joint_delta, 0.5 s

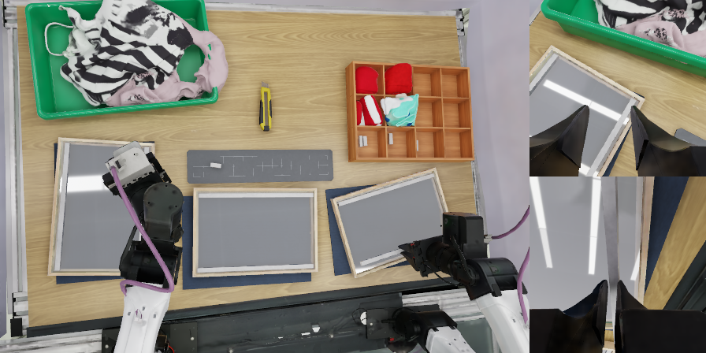R joints 1 67 39 -56 10 77, 179 -297 47, 8 -17 -98, -97 -24 -3, 10. L joints -10 79 40 10 -34 -19, 383 323 123, 80 43 -42, 48 -88 0, 41. Camera 304 199 864, 7 -18 -98, -2 -98 18

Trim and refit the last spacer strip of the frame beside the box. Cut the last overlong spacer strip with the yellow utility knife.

R493503482509504482490 L500500500500498500501
